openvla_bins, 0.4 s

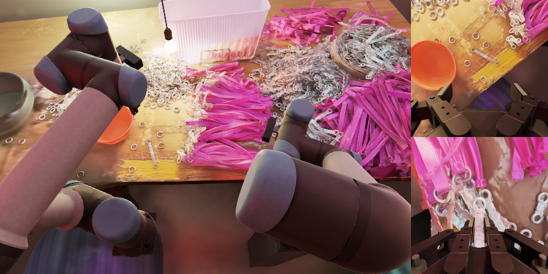R 283 68 986, 1 51 86, 39 -80 47, 13. L -252 -102 797, 3 52 85, 76 55 -36, 85. Camera 942, -2 -51 -86

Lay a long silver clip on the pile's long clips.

128 128 128 129 129 128 95 128 128 128 128 128 128 255
